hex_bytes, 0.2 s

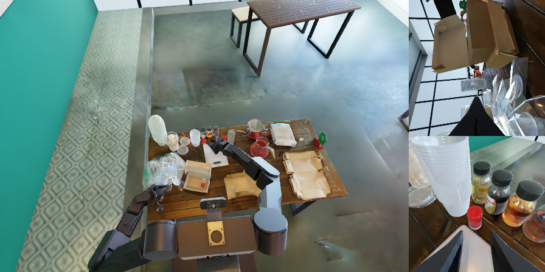R 11 1235 757, -69 42 59, 65 0 76, 33. L -244 1187 430, 81 18 56, -14 98 -10, 0. Camera 1298, -2 84 55, 100 2 0

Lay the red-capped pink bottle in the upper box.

80280282A7DE80D811A1E800800800800800800FFF
